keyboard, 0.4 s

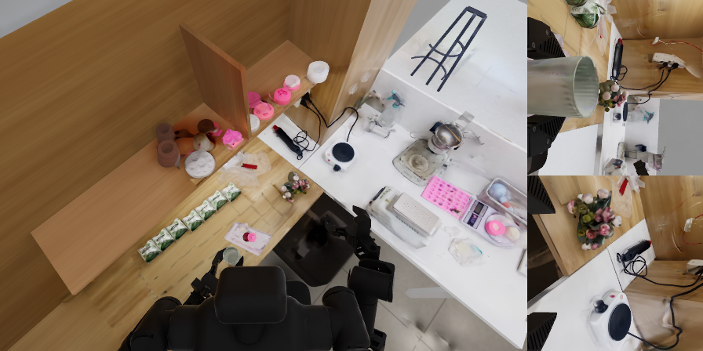R 292 1060 326, -25 56 79, 95 -1 31, 108. L -121 1126 163, 57 16 81, 82 -5 -57, 59. Camera 1214, -1 91 41, 100 1 0

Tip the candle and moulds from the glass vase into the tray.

L> a10 f16 s7 i1 j1 x41
